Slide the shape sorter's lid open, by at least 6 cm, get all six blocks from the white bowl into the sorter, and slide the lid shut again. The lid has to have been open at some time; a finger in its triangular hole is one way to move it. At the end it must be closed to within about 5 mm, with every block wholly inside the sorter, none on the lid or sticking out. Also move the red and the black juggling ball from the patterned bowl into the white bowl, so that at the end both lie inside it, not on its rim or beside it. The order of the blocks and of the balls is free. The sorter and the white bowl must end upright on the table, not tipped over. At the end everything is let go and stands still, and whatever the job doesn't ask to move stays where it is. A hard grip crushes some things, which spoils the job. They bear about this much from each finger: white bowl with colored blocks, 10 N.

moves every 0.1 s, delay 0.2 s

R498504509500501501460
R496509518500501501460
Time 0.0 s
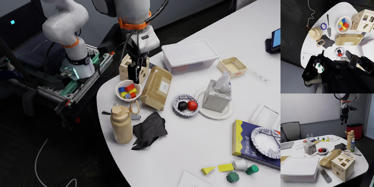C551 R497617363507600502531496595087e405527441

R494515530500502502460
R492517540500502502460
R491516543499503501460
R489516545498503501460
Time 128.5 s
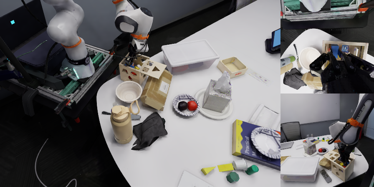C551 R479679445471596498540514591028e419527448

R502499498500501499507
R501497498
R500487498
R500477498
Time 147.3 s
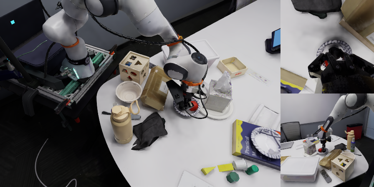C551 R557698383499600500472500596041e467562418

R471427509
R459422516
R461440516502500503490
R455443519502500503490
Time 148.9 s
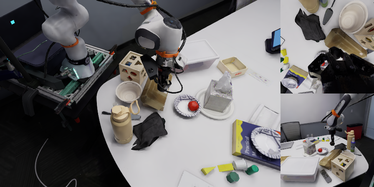C551 R520665391497600499471500596041e434532433

R452495517501502497490
R447498518501502497490
R457497515502502497490
R456500515502502497490
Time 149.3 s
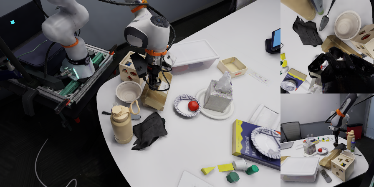C551 R511665393497600499471500596041e427530436

R456503515501502497490
R451508516501502497490
R460505514501502497490
R460508513501502497490
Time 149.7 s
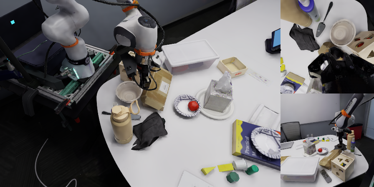C551 R498668396497600499471500596041e420528440

R460510513501502497490
R459513513501502497490
R465510512501502497490
R469509510501502497490
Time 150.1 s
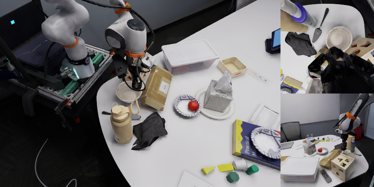C551 R489672399497600499471500596041e416527442

R474507509501501496490
R476506508501502496490
R479505507501502497490
R482503507500502497490
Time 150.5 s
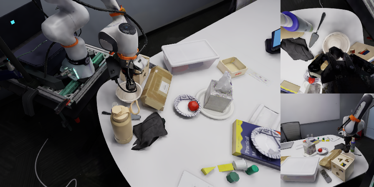C551 R481677401497600500471499596041e415527442

R486500505500502497490
R488501504500502497490
R490502503500502497490
R491503503501502498490
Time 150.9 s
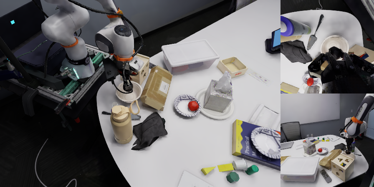C551 R477679402498600500471500596041e415527442

R492505503
R493505502
R494504501501502498490
R495503501501502498490
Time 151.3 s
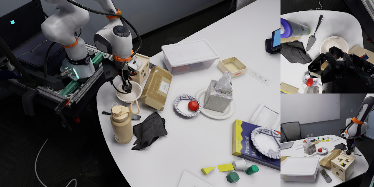C551 R476680402498600500471500596040e415527442

R495501501501502498490
R495500502501502498490
R495500502501503498490
R496500502
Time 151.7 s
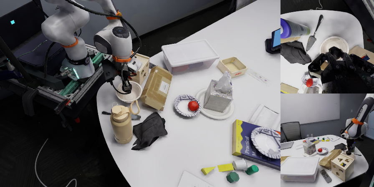C551 R476681402499600500471500596040e416527441

R497499502
R499498503
R501497503
R502497503
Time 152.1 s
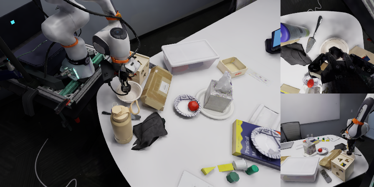C551 R475682402499600500473499596040e415527441

R501497502
R500498501
hold
hold
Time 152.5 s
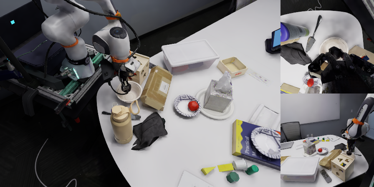C551 R475681402500600500473500596040e415527441

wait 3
R500509500
R500518501
R500527501
R500536501
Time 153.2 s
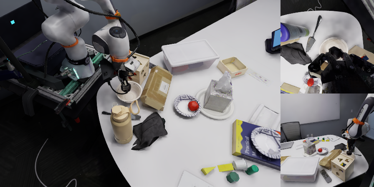C551 R475681403500600500473500596040e415527441

R500539500
R501539499
R502537497
R504535497
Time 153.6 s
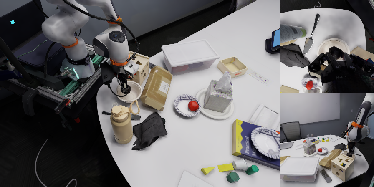C551 R474689404501600500474500597040e423529437

R506527497
R507520498
R507513497
R507509497
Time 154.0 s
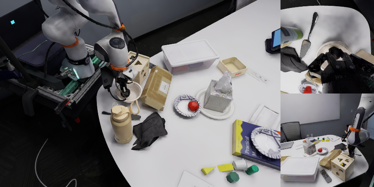C551 R473696404500600500474500596040e431532432

R506506497500498500524
R504504498500499500524
R502502498500499501524
R501499499500500501516
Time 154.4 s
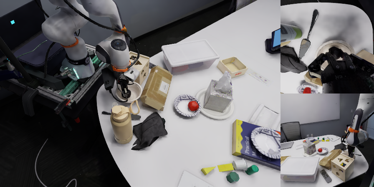C551 R475697403500600500473500596048e434533431

R500488500500500501507
R499478500
R502459501
R506442502501501500500
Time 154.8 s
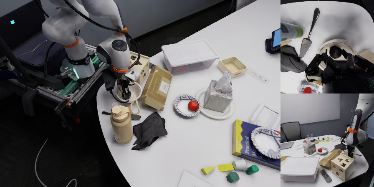C551 R475697402500600499472501596064e432532432

R520433500501503498500
R532430499500506496500
R538443498500506497500
R539459498500507498500
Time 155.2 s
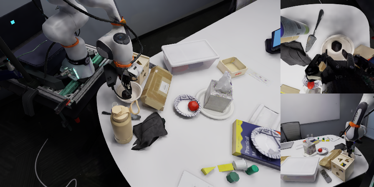C551 R480685400502600500474501596064e423529436

R539472497501506499500
R526486500501505501500
R528494500502505501500
R533500499502506501500
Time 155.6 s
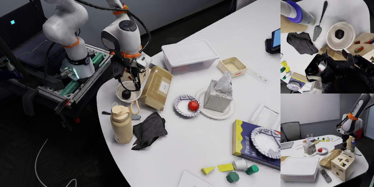C551 R495670397509600498479504598064e416527441

R541503497502507500500
R532504499502505501500
R535506497502505501500
R538507496502506500500
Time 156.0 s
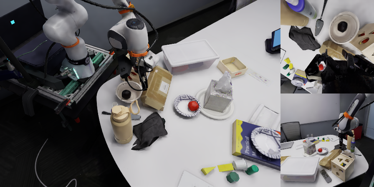C551 R505669396511599498483504598064e421528439

R545506494502507499500
R535506497502506500500
R537508496502506500500
R539510495502506500500
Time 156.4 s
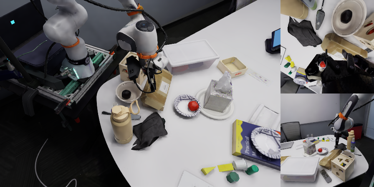C551 R514670394513599499486503599064e428530436

R545510493501506499500
R535509495501505500500
R537511495501506499500
R539512494501506499500
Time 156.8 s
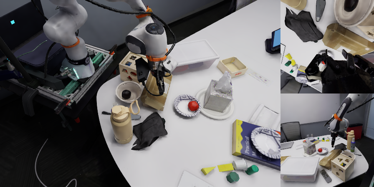C551 R525671392515599499490503599064e436533434

R545513493501507498500
R536512494501506499500
R538513494501506499500
R541514493501506498500
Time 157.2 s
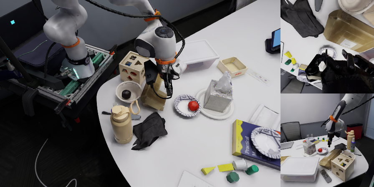C551 R537674390517598499495502600064e444538431

R546515491501506498500
R536513493501505498500
R538514493500506498500
R539514492500506498500
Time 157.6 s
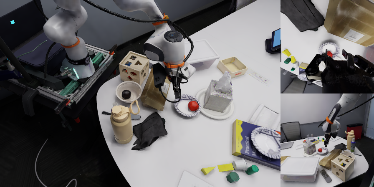C551 R548676388520598499498501600064e452543428

R541513492500506498500e525524490
R534511494501505499500e521521491
R528513494501505499500
R522514493500504500500
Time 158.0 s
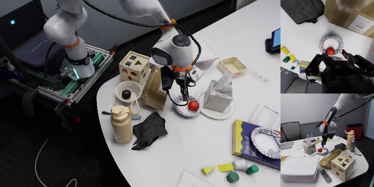C551 R557679387522597499502501600064e457547426

R518513493500504500500
R516512493500503500500
R514511495500503500500
R510511496
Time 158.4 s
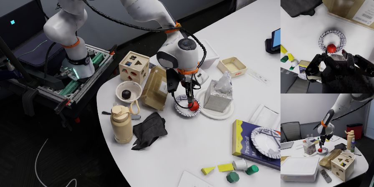C551 R564682385524597499505500600064e462552425

R507511497
R504512497
R503512497
R502510498
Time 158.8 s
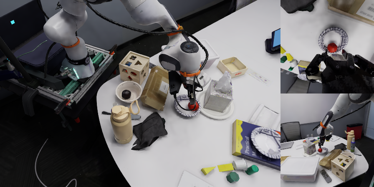C551 R567685385524597499505500600064e464555424

R502507498
R501504498
R501502498
R501502498
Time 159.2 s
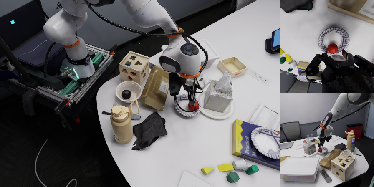C551 R567687385524597499505500600064e465556423

R500502499
R500502499
R500502499
hold
